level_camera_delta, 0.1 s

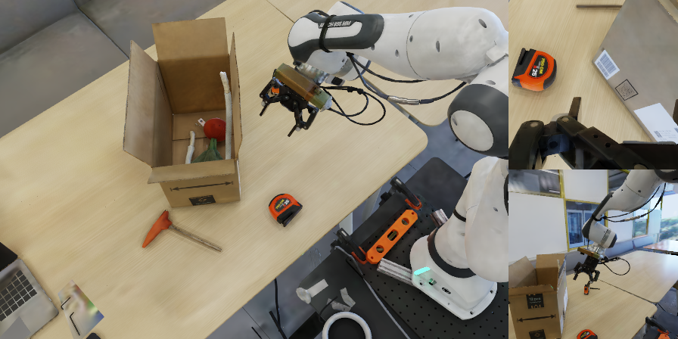R 40 990 626, -48 78 -39, -80 -22 56, 84. Camera 1228, -1 89 45, 100 1 0

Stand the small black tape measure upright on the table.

R506527467517478494501
